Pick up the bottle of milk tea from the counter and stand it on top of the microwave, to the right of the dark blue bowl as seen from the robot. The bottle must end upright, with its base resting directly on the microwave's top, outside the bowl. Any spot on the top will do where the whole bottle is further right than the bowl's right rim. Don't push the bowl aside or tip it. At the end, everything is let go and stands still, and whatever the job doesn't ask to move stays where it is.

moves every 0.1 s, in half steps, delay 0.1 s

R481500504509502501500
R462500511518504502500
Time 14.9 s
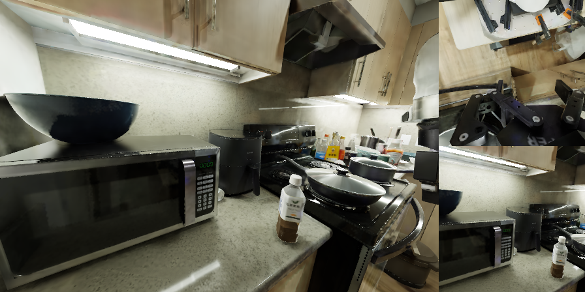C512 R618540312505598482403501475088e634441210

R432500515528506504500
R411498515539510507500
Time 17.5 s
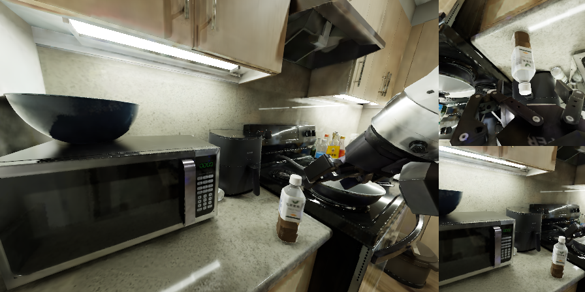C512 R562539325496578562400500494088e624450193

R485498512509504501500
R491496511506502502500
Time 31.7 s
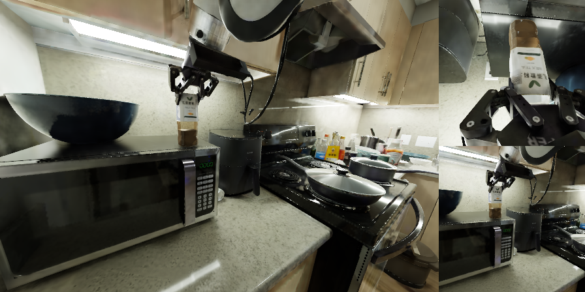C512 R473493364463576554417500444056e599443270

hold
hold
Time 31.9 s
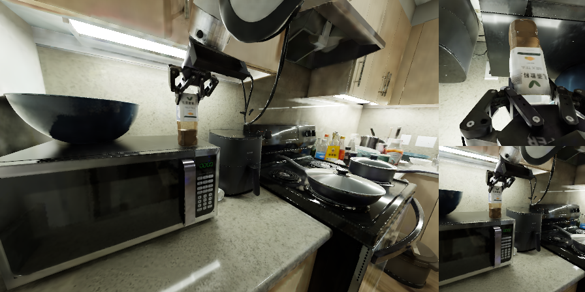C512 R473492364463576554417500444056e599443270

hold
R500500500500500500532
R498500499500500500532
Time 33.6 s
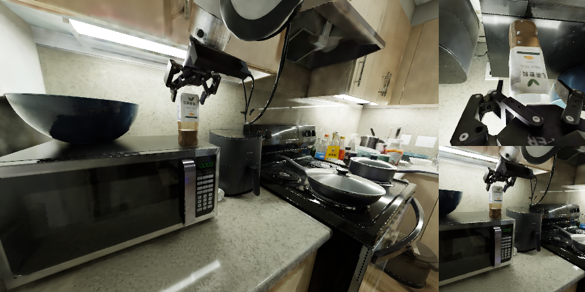C512 R473492363463576553417499444088e600442269

R553394427
R566384416
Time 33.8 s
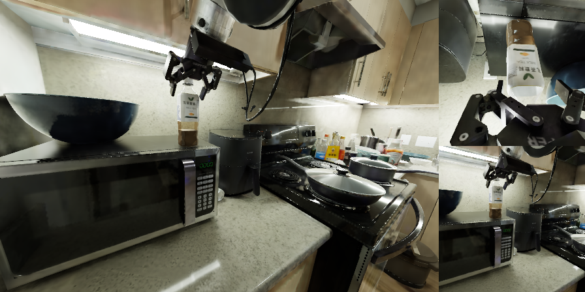C512 R474487360462577552418498443088e601441266

R574386415505502496500
R560424439505504496500
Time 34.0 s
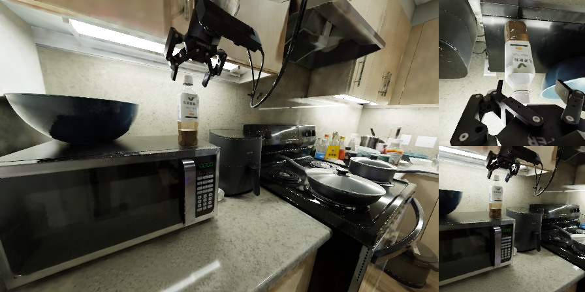C512 R477478354461577551418497443088e603439259

R545462465505504496500
R529492488505504496500
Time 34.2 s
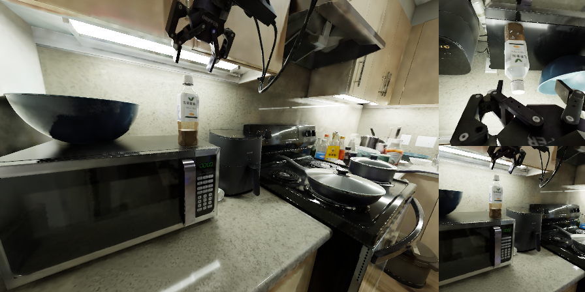C512 R481470348462576553418498443088e605437251

R518508502
R512508508
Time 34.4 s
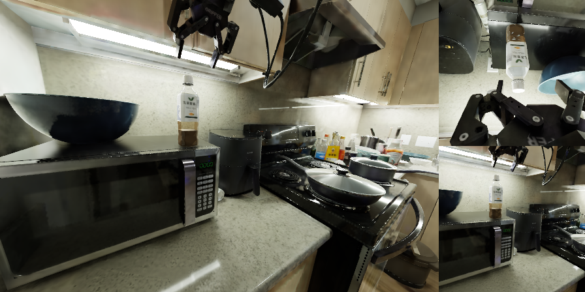C512 R482470347463576553418499443088e606436249

R510502507
R507496504
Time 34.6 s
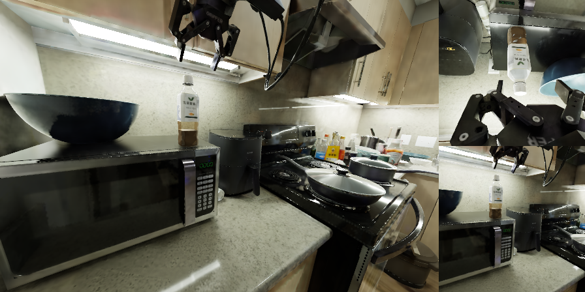C512 R483472348464577553417500444088e606436249

R502492501
R501492498
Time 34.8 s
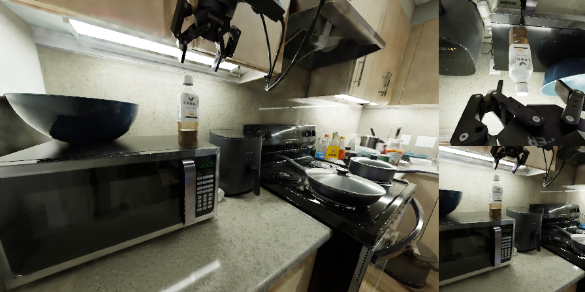C512 R483472348464577553417500444088e606436249

R498494499
hold
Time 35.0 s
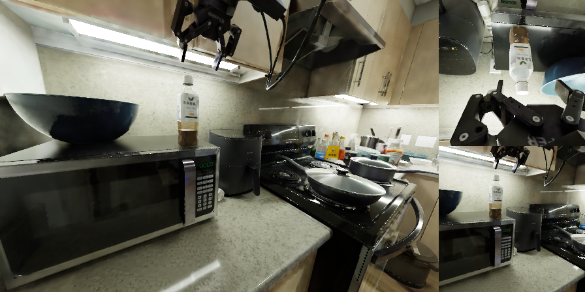C512 R483471348464576554417500444088e606436248

hold
hold
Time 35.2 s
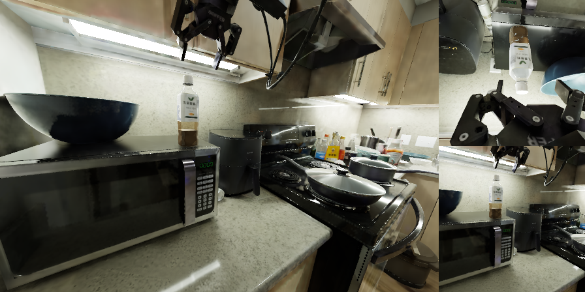C512 R483471348464576554417500444088e606436248

hold
hold
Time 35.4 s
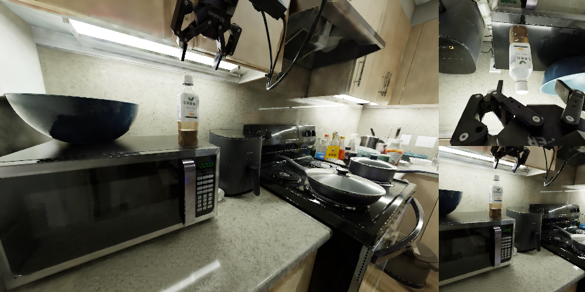C512 R483471348464576554417500444088e606436248

hold
hold
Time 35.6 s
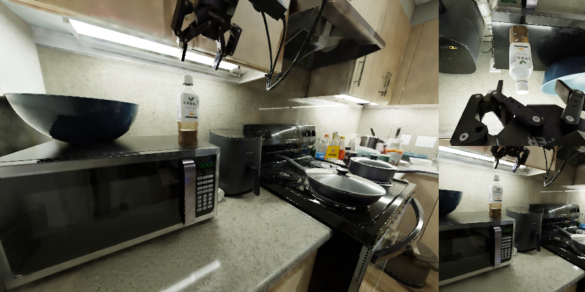C512 R483471348464576554417500444088e606436248

hold
hold
